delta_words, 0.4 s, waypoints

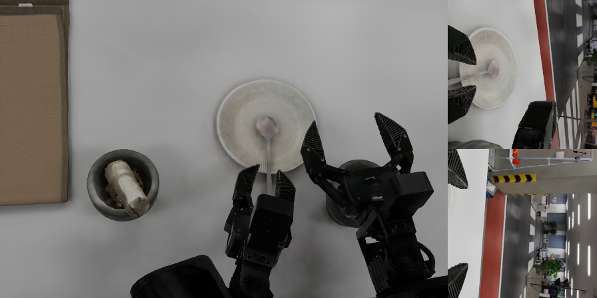R 270 750 372, -17 13 98, 98 -3 18, 95. L 172 849 297, 23 44 87, 97 -1 -25, 31. Camera 915, 11 92 37, 99 -12 0

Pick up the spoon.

R right 0 tipaway 0 L right 11 down 6 near 1 cw 1 close 1
